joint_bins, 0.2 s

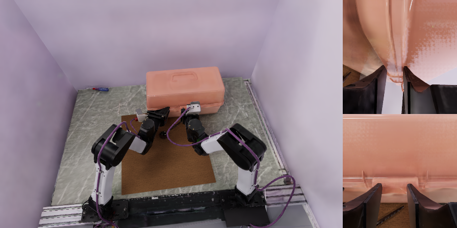R joints 37 108 41 67 36 0, 430 -105 145, 100 2 0, 2 -100 -1, 35. L joints -34 125 52 68 -14 -91, 453 1 116, 93 -35 -8, 8 -2 100, 23. Camera -117 5 946, 55 -3 -84, -8 -100 -2

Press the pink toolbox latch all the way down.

127 132 131 129 126 128 103 128 128 128 128 128 128 0
